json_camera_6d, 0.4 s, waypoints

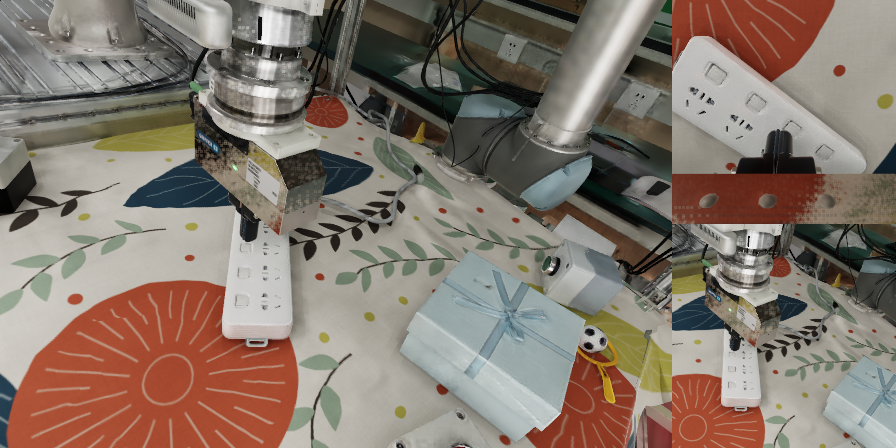R -103 7 448, -21 76 61, -70 -55 45, 0. Camera 368, 21 -76 -61
{"arm": {"position": [-0.103, 0.007, 0.448], "rotation": [-0.683, 0.335, -0.649, -0.701, -0.550, 0.454], "gripper": 0.000}}

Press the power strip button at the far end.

{"arm": {"position": [-0.097, 0.069, 0.403], "rotation": [-0.683, 0.334, -0.650, -0.700, -0.551, 0.453], "gripper": 0.000}}
